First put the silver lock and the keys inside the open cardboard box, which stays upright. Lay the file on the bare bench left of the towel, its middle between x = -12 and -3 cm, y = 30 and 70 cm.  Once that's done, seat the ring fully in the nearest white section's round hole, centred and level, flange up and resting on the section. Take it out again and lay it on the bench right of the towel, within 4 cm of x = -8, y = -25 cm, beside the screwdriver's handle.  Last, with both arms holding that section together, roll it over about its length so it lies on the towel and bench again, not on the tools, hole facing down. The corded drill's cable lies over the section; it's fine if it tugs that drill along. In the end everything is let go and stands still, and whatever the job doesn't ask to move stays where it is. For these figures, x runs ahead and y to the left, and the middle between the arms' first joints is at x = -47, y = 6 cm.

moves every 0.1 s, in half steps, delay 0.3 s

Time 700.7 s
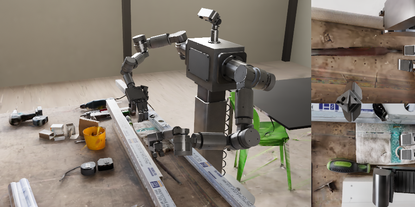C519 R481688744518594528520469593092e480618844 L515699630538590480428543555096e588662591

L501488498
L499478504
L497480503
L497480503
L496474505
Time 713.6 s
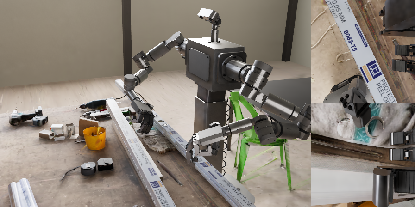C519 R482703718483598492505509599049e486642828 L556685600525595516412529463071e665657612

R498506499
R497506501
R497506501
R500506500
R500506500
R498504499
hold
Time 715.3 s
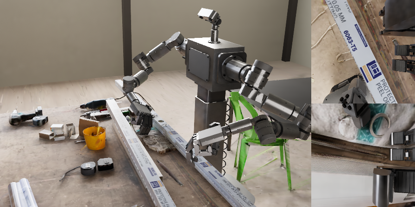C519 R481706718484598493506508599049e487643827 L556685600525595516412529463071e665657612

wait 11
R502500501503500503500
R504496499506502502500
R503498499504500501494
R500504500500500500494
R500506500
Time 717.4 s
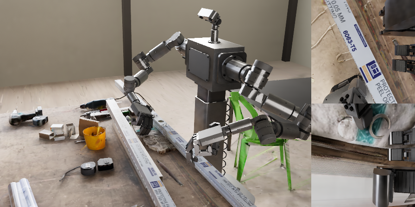C519 R481706718483598495506506600038e486643827 L556685600525595516412529463071e665657612

R497502501
hold
hold
hold
hold
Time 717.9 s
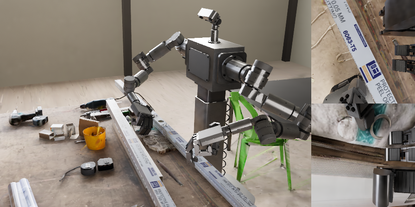C519 R481707718483598495506506600033e486643827 L556685600525595516412529463071e665657612

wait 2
R500498500
R500494500
R500494500
R500492500
R500490500
R499486502
R499486502
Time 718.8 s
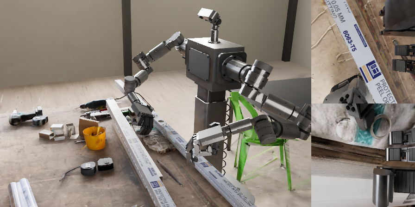C519 R482706717483598495506506600033e486643827 L556685600525595516412529463071e665657612

R498486499
R498492499
hold
hold
hold
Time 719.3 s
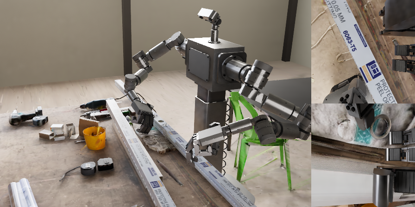C519 R482703718483598495506506600033e485641828 L556685600525595516412529463071e665657612

hold
hold
hold
R500488500500508500500
R500476500500514500500
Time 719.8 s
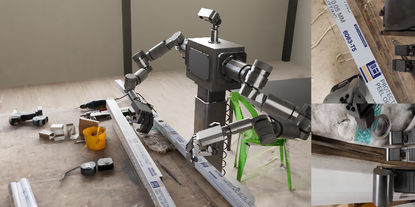C519 R482703718483598495506506600033e485641828 L556685600525595516412529463071e665657612

R497472501500516500500
R497472501500518500500
R498478499499514502500
R501478503499514502500
R505474504500518500500
R505472504501520503500
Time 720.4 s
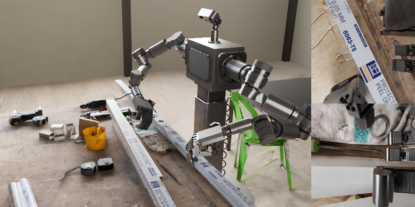C519 R482697718483599497519506598033e484636833 L556685600525595516412529463071e665657612

R503476503501518503500
R509480505499518502500
R518484510499520502500
R519484511499522502500
R516486508499518502500
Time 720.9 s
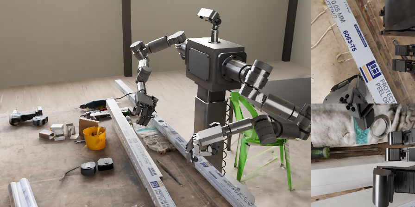C519 R484691719483599501535505593033e480625836 L556685600525595516412529463071e665657612

R518492508500516500500
R523496512500516500500
R525498513500516500500e498504489
R527498514501516498500
R519498511499514497500
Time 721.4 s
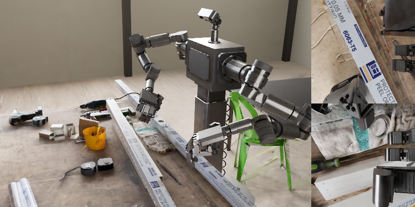C519 R489688722482598503551506586033e476613829 L556685600525595516412529463071e665657612

R519496511500514500500
R523498512500516500500
R526498511501516498500
R523498512501514498500
R521498512500514500500
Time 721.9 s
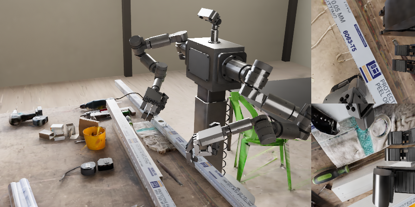C519 R494687725482598506562507578033e476615826 L556685600525595516412529463071e665657612

R513500505500508500500
R513500505499506497500
R514498507500510500500
R516498508500510500500
R515498505499508497500
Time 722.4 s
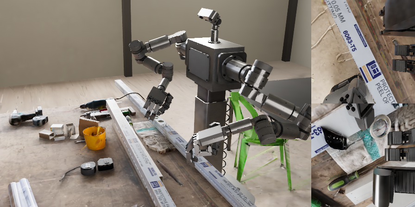C519 R499687728484598508571506571033e476621821 L556685600525595516412529463071e665657612

R511500506500508500500
R511498506500508500500
R511498504500506500500
R509500503500506500500
R509500503
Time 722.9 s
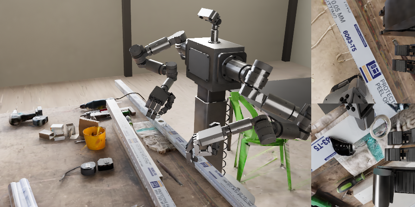C519 R502687730485598510576505564033e478627818 L556685600525595516412529463071e665657612

R509498505500504500500
R505498504
R506502502500504500500
R504504501500506500500
R504504501
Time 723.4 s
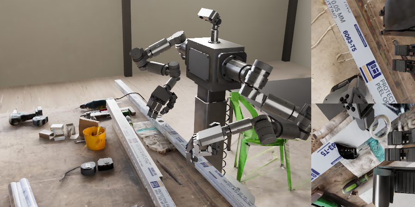C519 R505687731485598511579506561033e480631816 L556685600525595516412529463071e665657612

R504502501500504500500
R504502501500506500500
R504504501
R504504501500504500500
R504504501500504500500
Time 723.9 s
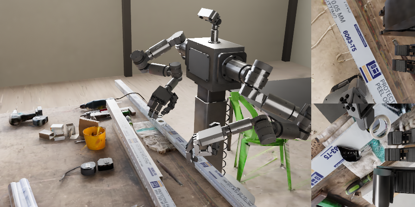C519 R506687732485598511581506558033e481634814 L556685600525595516412529463071e665657612

R504504501498504499500
R502504501500504500500
R504502501500504500500e505506485
R504502501500506500500
hold
